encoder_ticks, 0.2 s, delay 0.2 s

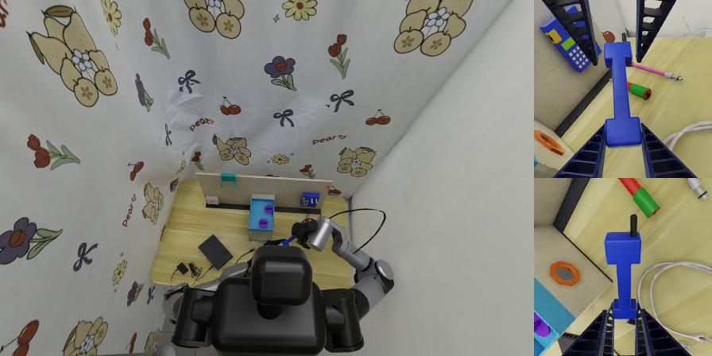R joints -38 -49 27 -129 -55 95 23, 348 -131 183, 31 18 -93, -72 -59 -35, 36. L joints -17 30 -60 -112 -30 30 60, 340 -88 122, 65 -68 -32, -75 -54 -37, 35. Camera -82 22 1413, 52 -1 -85, 2 -100 2
1616,1492,2356,578,1419,3126,2308,36,1856,2391,1363,771,1712,2391,2729,35

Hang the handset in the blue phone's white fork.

1606,1487,2431,617,1460,3062,2320,34,1856,2391,1363,771,1712,2391,2729,0
